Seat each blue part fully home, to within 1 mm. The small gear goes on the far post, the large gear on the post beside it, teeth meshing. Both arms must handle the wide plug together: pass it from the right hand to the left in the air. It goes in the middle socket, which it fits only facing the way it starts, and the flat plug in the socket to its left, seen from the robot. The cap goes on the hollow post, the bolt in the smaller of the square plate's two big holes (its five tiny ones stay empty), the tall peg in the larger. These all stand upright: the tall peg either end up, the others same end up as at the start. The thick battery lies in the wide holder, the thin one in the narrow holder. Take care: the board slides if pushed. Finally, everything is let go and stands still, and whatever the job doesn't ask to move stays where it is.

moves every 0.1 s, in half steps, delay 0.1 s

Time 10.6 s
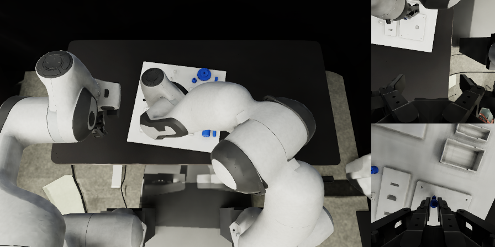C572 R477766345500600499512499401011e539628282 L440699317501600500502500400085e442617198

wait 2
R498500500
R498502500
R498504500
R498506500
R500508502
R498508502
R498510502
R498512502
R498516500
R498514500
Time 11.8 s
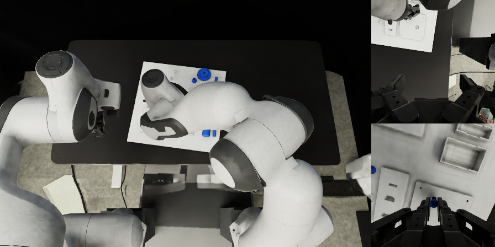C572 R477768345500600499512499401011e539629283 L440699317501600500502500400085e442617198

R498508500
R498504500
hold
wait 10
R500502500500500500514
R500500500500500500510
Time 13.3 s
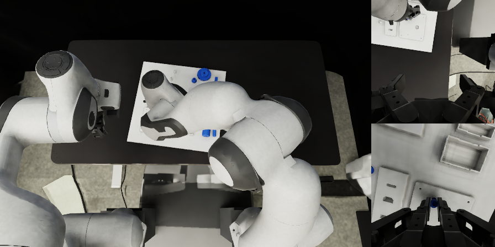C572 R477769345500600499512499401011e538630283 L440699317501600500502500400085e442617198

R500500500500500500510
hold
R502494502
R502496500
hold
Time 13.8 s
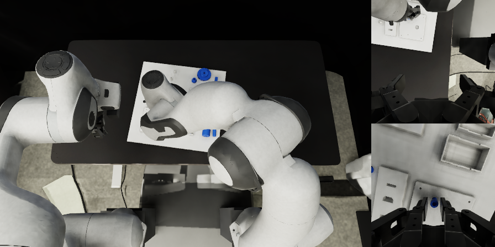C572 R477770345500600499512499401021e538630283 L440699317501600500502500400085e442617198

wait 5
R500482500
R500466500
R522448509500496500500
R543442516498492500500
R563460523498492500508
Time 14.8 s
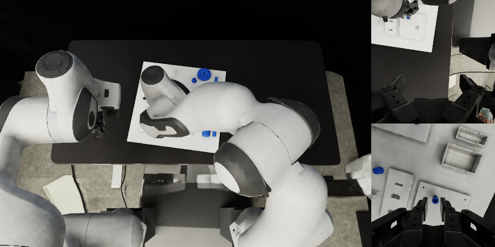C572 R480762346501600500515500401021e541626280 L440699317501600500502500400085e442617198

R563478521500492502508
R559492519500490502507
R535496512500494502500
R537494516500494502500
R543500516500492500500
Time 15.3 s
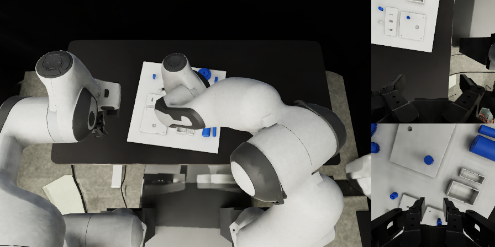C572 R495756352500600500522500402030e549622277 L440699317501600500502500400085e442617198

R557500521500494500500
R543498520500494502500
R526504509
R522506507500496502500
R522510509
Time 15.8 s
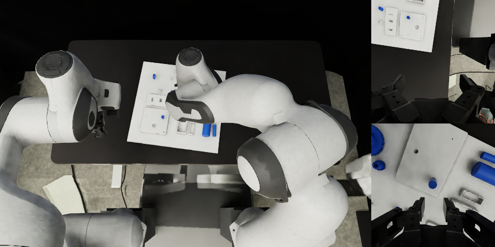C572 R506757356500600499527499404030e552621277 L440699317501600500502500400085e442617198

R516508509
R510506509500498500500
R510506507
R512506509502498500500
R510506507
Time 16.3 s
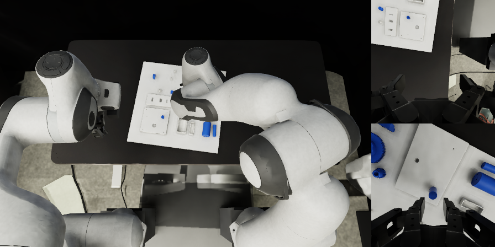C572 R510758357500600499529499404030e553621278 L440699317501600500502500400085e442617198

R504510504
R498512502
R498508504
R498504504
hold
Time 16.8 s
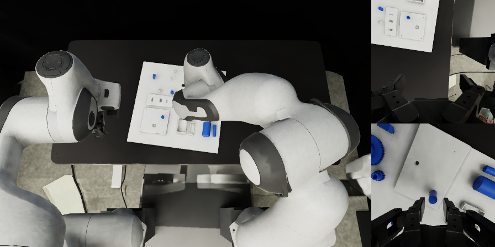C572 R511759358500600500529500404030e553622279 L440699317501600500502500400085e442617198

hold
hold
R500514502
R500524502
R500524504
R498518504
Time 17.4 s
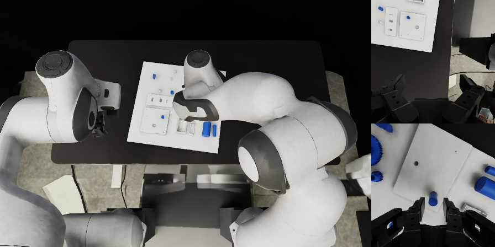C572 R511762358500600500529500404030e553623280 L440699317501600500502500400085e442617198

R498512502
R498514500
R500516502
R500514504
R498512502
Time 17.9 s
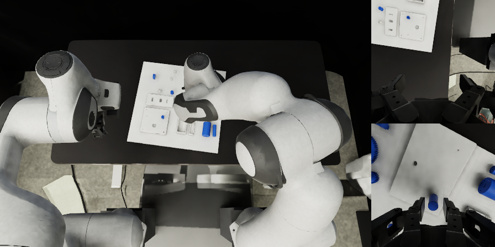C572 R511766358500600500529500404030e552625283 L440699317501600500502500400085e442617198

R498508502
R500504502500498500470
R500502502500498500470
R500502502500500500473
R500502502500500500482
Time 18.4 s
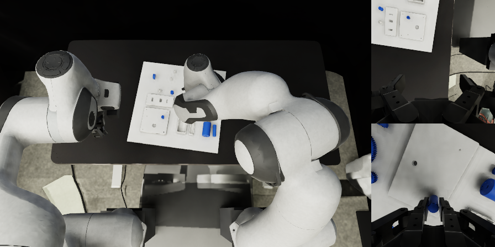C572 R511767358500600500530500405016e552625284 L440699317501600500502500400085e442617198

R500502502500500500485
R500502500500500500485
R500502500500500500485
hold
R500490500
R500478500
R500464500
R498458500
R473452486500492502490
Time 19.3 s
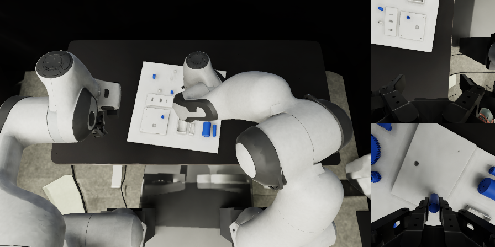C572 R511762359500600500530500405015e552624281 L440699317501600500502500400085e442617198

R448450469498484502490
R432462460498482500490
R438478463500484500490
R444492467500484500490
R465494480500490500490
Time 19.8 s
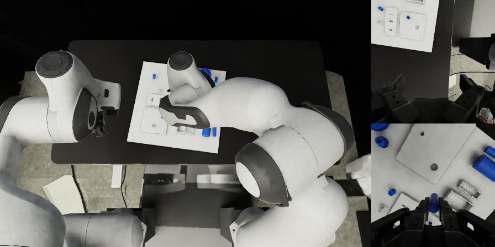C572 R497755351500600500543500410015e550621276 L440699317501600500502500400085e442617198

R461494480500490500490
R451496475500486500490
R432498464500482500490
R455498476500490500490
R465504482500490500490
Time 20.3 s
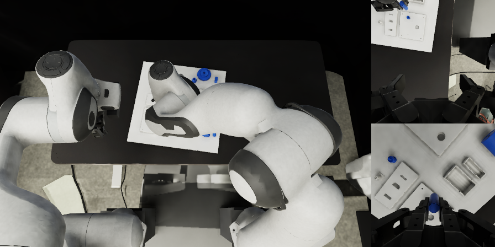C572 R483755344500600500554500416015e546621275 L440699317501600500502500400085e442617198

R459510480500486498490
R440512471500486500490
R453506477500490500490
R476508491500492500490
R484516493500494500490
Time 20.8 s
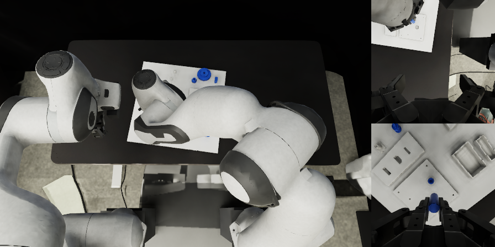C572 R472757339500600500563500422015e542624277 L440699317501600500502500400085e442617198

R481518489500494500490
R482512491
R488506495502496500490
R490506497
R494506498
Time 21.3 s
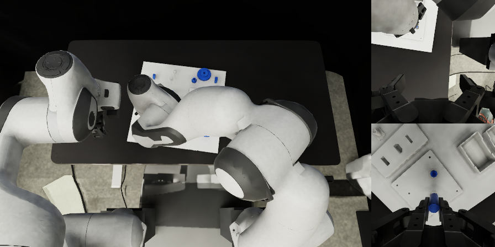C572 R468762337500600500567500426015e540626279 L440699317501600500502500400085e442617198

R496508500
R498508500
R500510500
hold
hold
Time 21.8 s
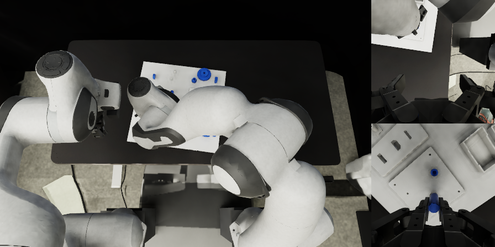C572 R468765336500600500567500426015e539627280 L440699317501600500502500400085e442617198

R498496500
R498496500
hold
hold
hold
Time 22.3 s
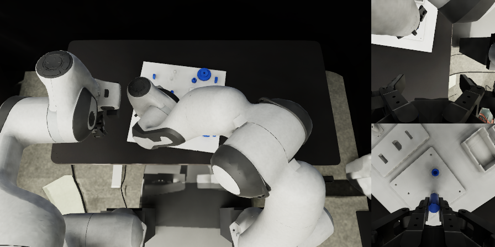C572 R468764337500600500567500426015e539627280 L440699317501600500502500400085e442617198

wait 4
R500502500
R500504500
R500506500
R498508500
R498508502
R498510502
R498512502
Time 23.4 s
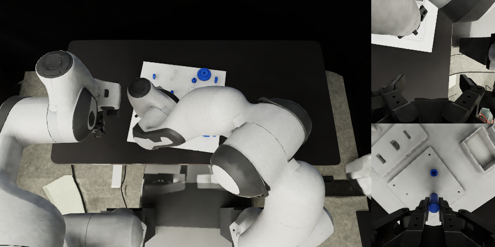C572 R468765336500600500567500426015e538628281 L440699317501600500502500400085e442617198

R498516502
R498520502
R498518502
R498518502
R498518502
R498518502
R498518502
R498518502
R498518502
R498518502
R498518502
R498518502
R498518502
R498518502
R498518502
R498508502
R498498502
hold
R498500502
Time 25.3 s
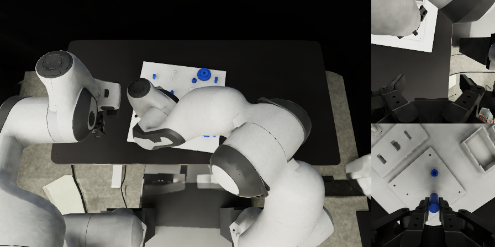C572 R468765336500600501567500426015e538628281 L440699317501600500502500400085e442617198

R496502500
R496502500
R496504500
R496506500
R498510500
R498512500
R498512502
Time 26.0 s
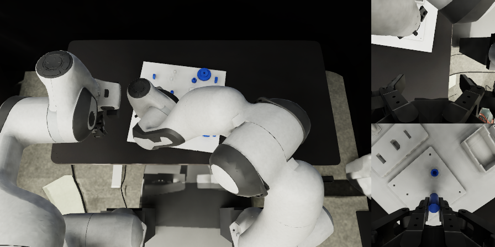C572 R468766336500600500567500426015e538628281 L440699317501600500502500400085e442617198

R498512502
R498508502
R498504502
R498504502
R498504502
R498504500
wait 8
R498502500500500500514
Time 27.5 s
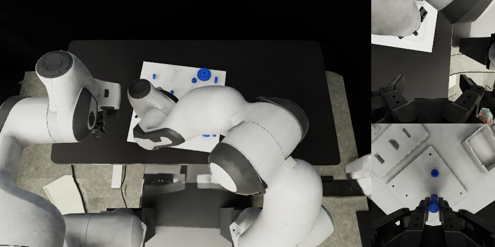C572 R468767336500600500567500426015e538629282 L440699317501600500502500400085e442617198

R498500500500500500510
R498500500500500500510
hold
R502494502
R502496500
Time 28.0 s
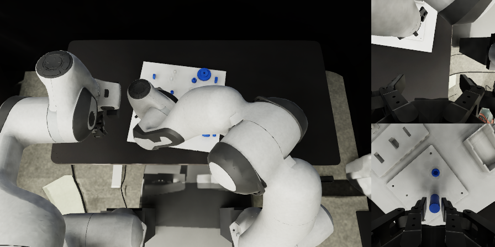C572 R467767337500600500567500426025e538629281 L440699317501600500502500400085e442617198

R502496500
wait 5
R500486500
R500472500
R500462498
R500462496
R528472496498488500505
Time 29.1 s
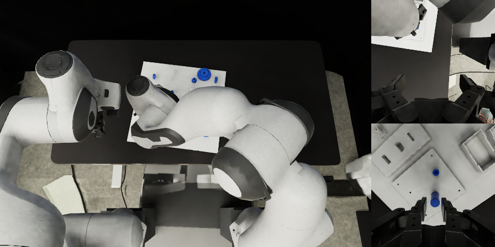C572 R468761337500600501567500426025e540626279 L440699317501600500502500400085e442617198

R556476495498478500505
R552484497500486502500
R546490493500486502505
R551498489500478502505
R566498494500478502500
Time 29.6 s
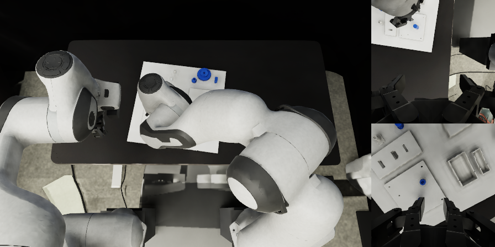C572 R479757335501600500578500437033e546620273 L440699317501600500502500400085e442617198

R568496498500478502506
R563498489498476502506
R561498491500478502500
R564502494502478502500
R564504494500476500500
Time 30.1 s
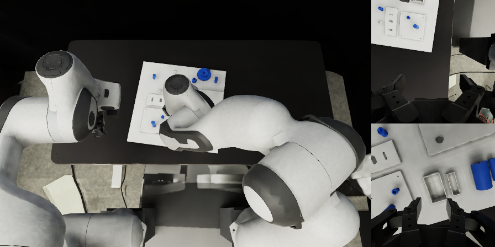C572 R498756334500600500590500456041e552616267 L440699317501600500502500400085e442617198

R560506493500478502500
R562506497500480502500
R556508493500480502500
R550508495500482500500
R536506498502486502500
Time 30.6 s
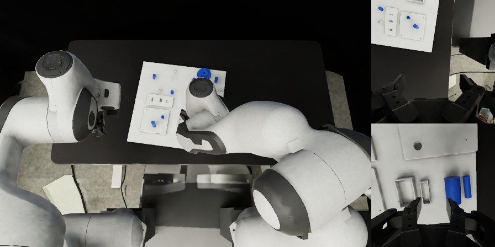C572 R514758332500600499597500475041e556614263 L440699317501600500502500400085e442617198

R526510499500490502500
R520514499500492500500
R516514501500494500500
R512514501502494500500
R512512501500494502500
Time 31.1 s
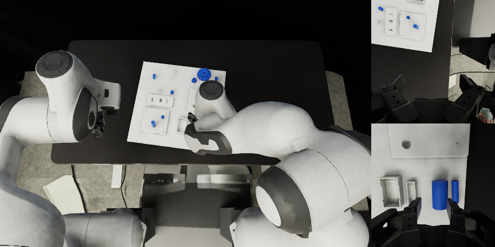C572 R521761331500600500599500484041e558614263 L440699317501600500502500400085e442617198

R512510503500496500500
R510510503500496500500
R504510502
R500512502
R500508504
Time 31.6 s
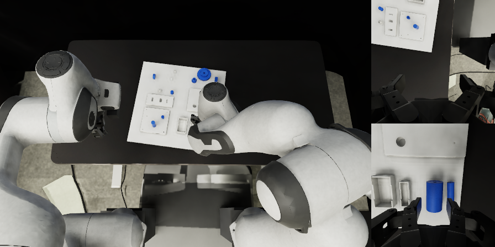C572 R523763331500600499599500487041e558614265 L440699317501600500502500400085e442617198

R500504504
hold
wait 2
R498512502
R500520500
R500520500
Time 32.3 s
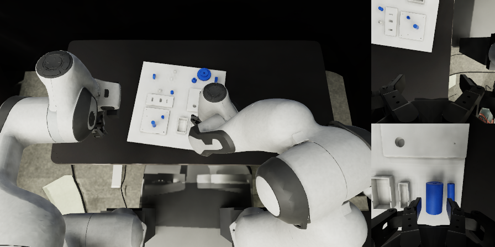C572 R523765331500600500599500487041e558615266 L440699317501600500502500400085e442617198

R502514502
R500510502
R498514502
R498516502
R500510502
